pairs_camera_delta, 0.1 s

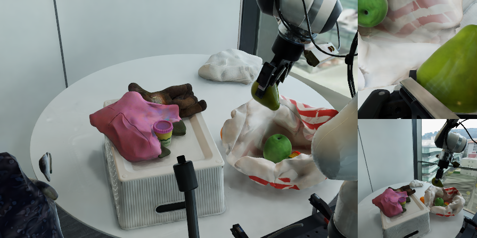R 227 -70 1399, -33 80 50, -57 25 -78, 66. Camera 1017, 0 -82 -57

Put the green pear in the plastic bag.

position x=+22 y=+32 z=+1 rotation rx=+0.1 ry=+0.1 rz=+1.9 grip=-40
